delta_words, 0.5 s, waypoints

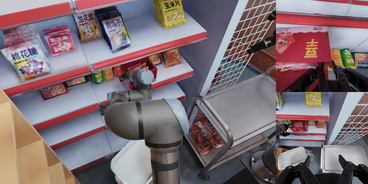R 502 549 655, -23 87 44, 89 0 45, 88. L -70 904 828, -37 66 65, -87 0 -49, 29. Camera 1024, 1 79 61, 100 -1 0

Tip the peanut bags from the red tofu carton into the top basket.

L right 2 down 5 near 1 tipaway 0 close 11
